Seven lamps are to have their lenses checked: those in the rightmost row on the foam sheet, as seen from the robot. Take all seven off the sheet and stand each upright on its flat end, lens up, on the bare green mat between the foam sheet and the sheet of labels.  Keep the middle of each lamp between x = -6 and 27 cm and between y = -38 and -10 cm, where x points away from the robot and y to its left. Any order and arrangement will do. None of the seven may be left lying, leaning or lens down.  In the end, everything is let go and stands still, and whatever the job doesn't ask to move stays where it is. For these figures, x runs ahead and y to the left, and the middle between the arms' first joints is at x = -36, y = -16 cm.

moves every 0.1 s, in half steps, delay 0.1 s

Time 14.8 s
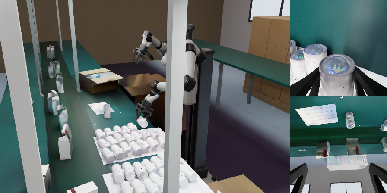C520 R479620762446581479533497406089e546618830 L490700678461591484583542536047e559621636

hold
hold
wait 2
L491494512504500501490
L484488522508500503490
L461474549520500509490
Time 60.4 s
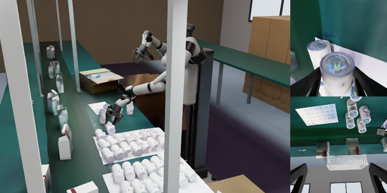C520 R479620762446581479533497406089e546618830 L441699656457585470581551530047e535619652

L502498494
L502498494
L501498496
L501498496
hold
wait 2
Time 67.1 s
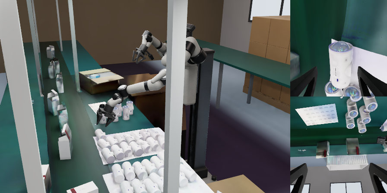C520 R479620762446581479533497406089e546618830 L429697649458588479580547538059e530618657

L490530503499500504500
L488522504
L486520503500500504500
L489520502
L490520503499500504500
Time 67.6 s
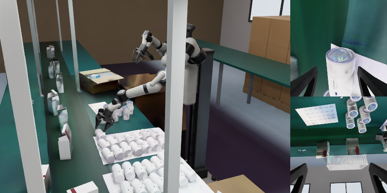C520 R479620762446581479533497406089e546618830 L427704648456587478578549537059e527621663

L492516505
L493514508
L492512504
L493512502
L495510507
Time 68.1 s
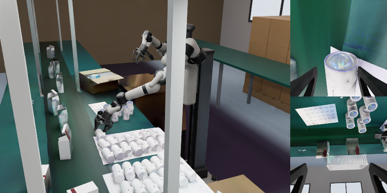C520 R479620762446581479533497406089e546618830 L425707646455586477578551537059e525622667

L497508509
L496504505
L499504502
L500504504503500499475
L500504504503500499475
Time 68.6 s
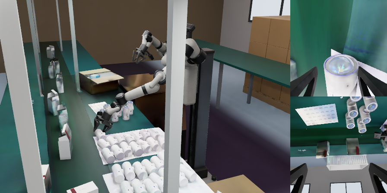C520 R479620762446581479533497406089e546618830 L424707647454586478578551537047e524622669

L501502503500500500487
L501502503500500500487
L502502501500500500487
L504494500
L508484501
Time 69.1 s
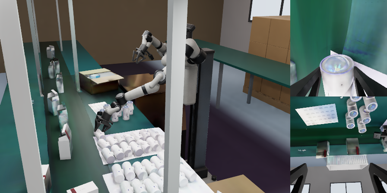C520 R479620762446581479533497406089e546618830 L425707649454586479578550537047e525622668

L511464500
L515448488
L507446481
L502458482
L502480488
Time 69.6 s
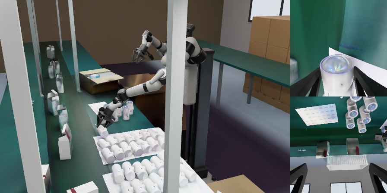C520 R479620762446581479533497406089e546618830 L428700650454587479578550537047e528619661

L500492496
L497494497
L499494497
L499494497
L499494497
L499494497
L498496499
hold
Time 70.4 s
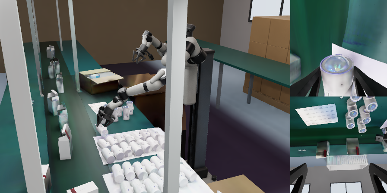C520 R479620762446581479533497406089e546618830 L428699650454586479578550537047e529618658

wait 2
L500496504505498504490
L501494509512498509490
L502490518525494520490
L505490521535490528490
L509490527544488536490
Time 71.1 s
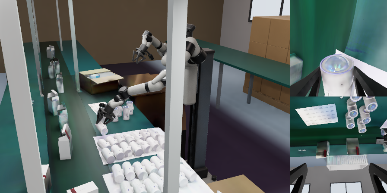C520 R479620762446581479533497406089e546618830 L427695655444582490570553548047e535621653

L512486530551486540490
L512486536553486541490
L512488536553486541490
L513490541553486541490
L514492543552486543490
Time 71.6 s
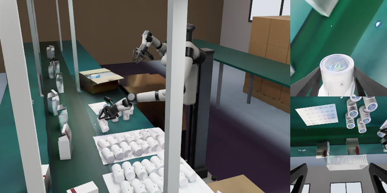C520 R479620762446581479533497406089e546618830 L428689664417554515543545579047e550636648

L516494549554486543490
L517496551555486542490
L514496554555488542490
L510500555553488541490
L503512537542488530490
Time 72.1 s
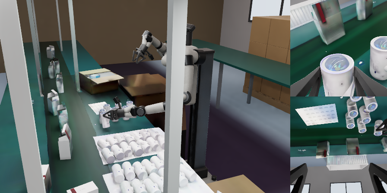C520 R479620762446581479533497406089e546618830 L432688676403510520522516596047e558651658

L499522532532492522490
L494522521519496513490
L491522514509498505490
L493512508
L497508503
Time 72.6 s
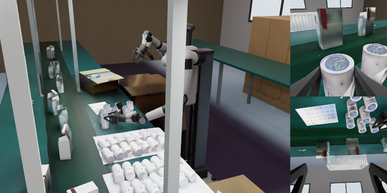C520 R479620762446581479533497406089e546618830 L431693680401498516516503599047e555657669

L501508503
L502508501
L502508501
L504508501
L504508501
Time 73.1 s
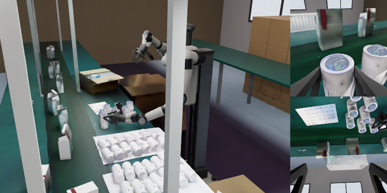C520 R479620762446581479533497406089e546618830 L431693680401497517517503599047e554657670

L504506501
L502504501
hold
L501502498500500500520
L500502500500500500520
L500500500500500500515
L499496502
L499496502
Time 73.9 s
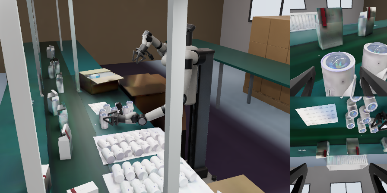C520 R479620762446581479533497406089e546618830 L431694680401498517517503599065e555657670

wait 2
L509494499
L518488498
L542474490498500499508
L564470481497498497508
L573460480497498497516
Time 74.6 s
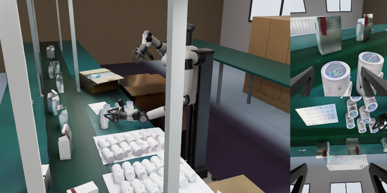C520 R479620762446581479533497406089e546618830 L437685680402494517517503598072e562657665

L571456479500498496512
L552466487500500496512
L533482491498500495507
L518498496e524504498
L509504499e516508508
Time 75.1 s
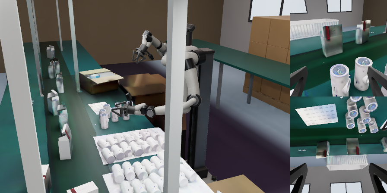C520 R479620762446581479533497406089e546618830 L447676677401496517517503599088e575655655

L505512498
L500504504
hold
hold
hold
hold
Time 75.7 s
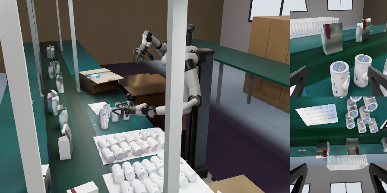C520 R479620762446581479533497406089e546618830 L448677677401497516516503599089e577656655

hold
hold
hold
hold
hold
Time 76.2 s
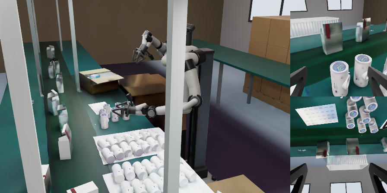C520 R479620762446581479533497406089e546618830 L448677677401497516516503599089e577656655

hold
hold
hold
hold
hold
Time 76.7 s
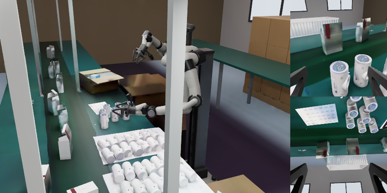C520 R479620762446581479533497406089e546618830 L448677677401497516516503599089e577656655

done
